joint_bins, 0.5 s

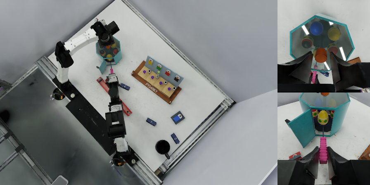R joints 55 114 45 61 0 0, 289 116 96, 56 82 -13, 83 -56 0, 17. L joints -8 116 111 -79 -18 -74, 399 275 159, 14 31 -94, 92 -39 0, 45. Camera 116 -321 1487, 15 16 -98, 72 -70 0

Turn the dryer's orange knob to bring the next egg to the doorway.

128 127 127 129 128 128 0 128 128 128 128 128 128 130
